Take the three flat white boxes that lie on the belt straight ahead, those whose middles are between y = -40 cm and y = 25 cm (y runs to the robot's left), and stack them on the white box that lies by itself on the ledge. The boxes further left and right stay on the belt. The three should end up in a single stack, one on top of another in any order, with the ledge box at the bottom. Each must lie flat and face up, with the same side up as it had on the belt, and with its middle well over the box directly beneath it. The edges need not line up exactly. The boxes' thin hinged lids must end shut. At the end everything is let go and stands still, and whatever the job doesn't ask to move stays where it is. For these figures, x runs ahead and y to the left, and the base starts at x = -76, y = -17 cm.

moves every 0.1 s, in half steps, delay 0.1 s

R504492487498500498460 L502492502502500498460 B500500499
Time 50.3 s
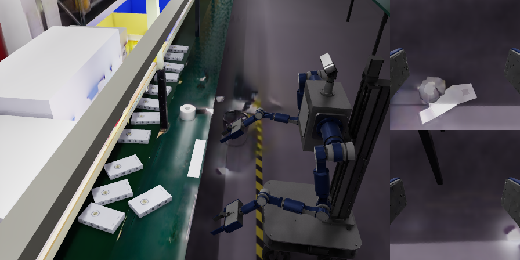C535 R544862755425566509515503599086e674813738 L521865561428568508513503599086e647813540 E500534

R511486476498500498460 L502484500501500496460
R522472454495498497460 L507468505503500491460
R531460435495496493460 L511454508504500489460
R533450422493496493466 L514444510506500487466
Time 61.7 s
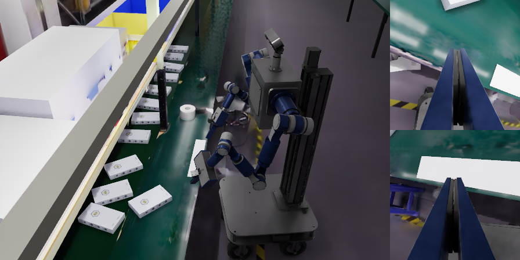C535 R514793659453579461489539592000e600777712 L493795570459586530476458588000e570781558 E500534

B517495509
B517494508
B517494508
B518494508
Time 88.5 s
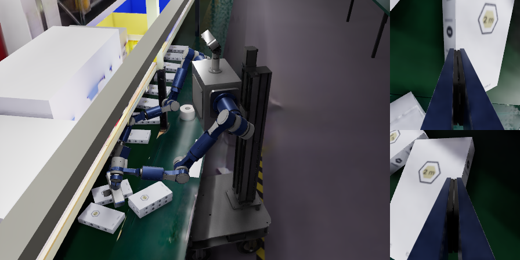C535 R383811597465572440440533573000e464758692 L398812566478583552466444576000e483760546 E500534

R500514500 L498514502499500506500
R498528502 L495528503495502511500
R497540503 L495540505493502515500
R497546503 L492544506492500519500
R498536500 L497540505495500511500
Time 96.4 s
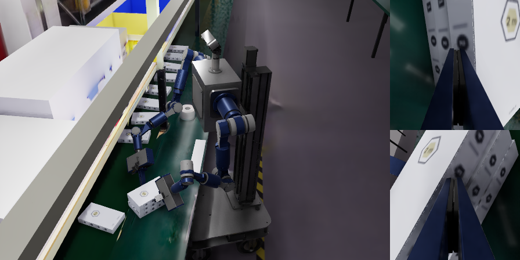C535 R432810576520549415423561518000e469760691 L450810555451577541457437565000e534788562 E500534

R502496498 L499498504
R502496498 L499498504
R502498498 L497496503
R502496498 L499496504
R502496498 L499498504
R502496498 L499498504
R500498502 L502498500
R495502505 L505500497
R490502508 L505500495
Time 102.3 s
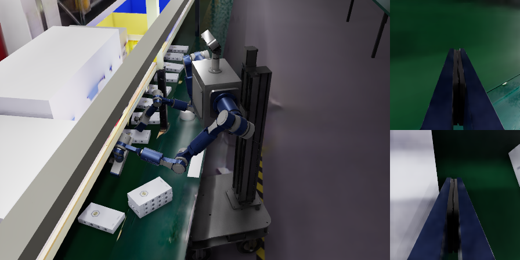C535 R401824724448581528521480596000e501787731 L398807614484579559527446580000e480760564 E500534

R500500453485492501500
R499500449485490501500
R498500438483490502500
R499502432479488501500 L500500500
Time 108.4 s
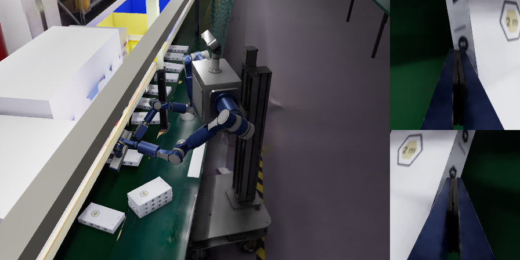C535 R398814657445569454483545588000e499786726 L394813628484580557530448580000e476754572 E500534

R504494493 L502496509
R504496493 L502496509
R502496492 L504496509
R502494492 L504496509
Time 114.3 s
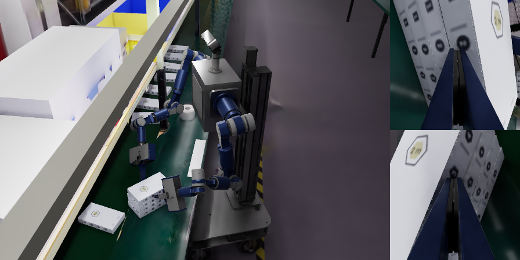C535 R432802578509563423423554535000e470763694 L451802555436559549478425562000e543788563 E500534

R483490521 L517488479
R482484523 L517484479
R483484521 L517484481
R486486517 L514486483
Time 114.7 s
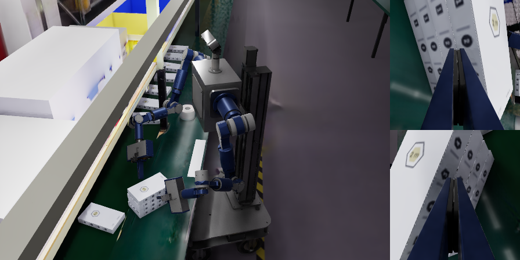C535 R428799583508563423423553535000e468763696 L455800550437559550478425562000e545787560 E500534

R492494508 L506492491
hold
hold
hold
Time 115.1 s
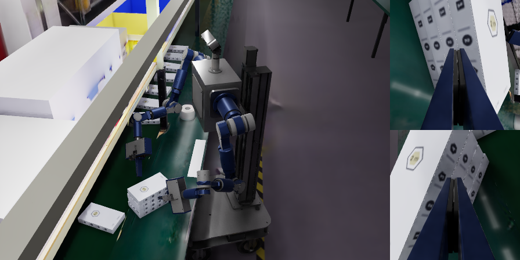C535 R427798584508563423423553535000e467764697 L456799549437560549478425562000e545787557 E500534

hold
R494494507500498500540 L503494497500498500540
R489488514500500500540 L506488493500498500540
R481478522500500500540 L511480486500500500540
R477472530500500500540 L517472481500500500540
R474472531500500500532 L515472481500500500532
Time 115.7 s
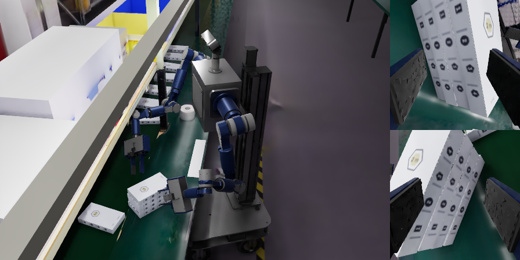C535 R423794588509563423423553535074e465763698 L458795547436560549477425562074e545787555 E500534

R474472531500500500512 L515472481500500500512
R481480522 L511478486
R486486515 L506486491
R494494507 L503494497
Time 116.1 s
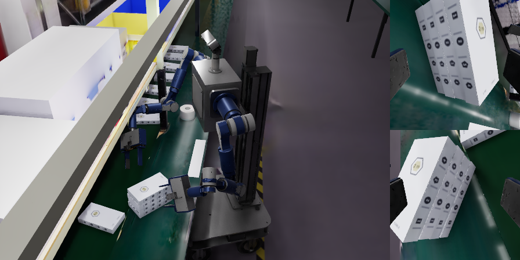C535 R419790593509563423423553535085e462763700 L461791544436560549477425562085e545786551 E500534

hold
hold
hold
hold
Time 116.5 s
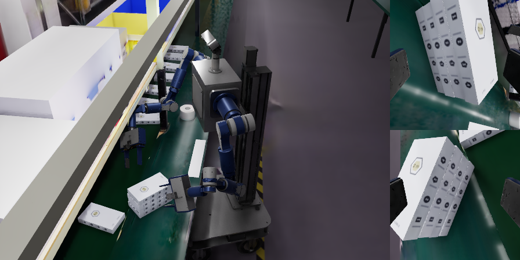C535 R419790594509563423423553535085e462763701 L461790543436559549478425562085e545786550 E500534

hold
hold
hold
hold
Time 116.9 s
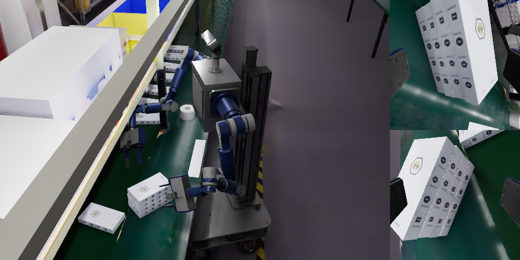C535 R419790594509563423423553535085e462763701 L461790543436560549478425562085e545786550 E500534

hold
hold
hold
hold
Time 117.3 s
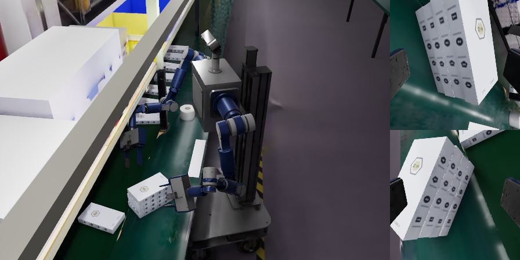C535 R419790594509563423423553535085e462763701 L461790543436560549478425562085e545786550 E500534

hold
hold
hold
hold
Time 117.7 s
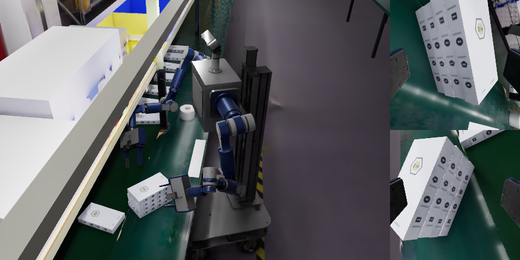C535 R419790594509563423423553535085e462763701 L461790543436560549478425562085e545786550 E500534

done
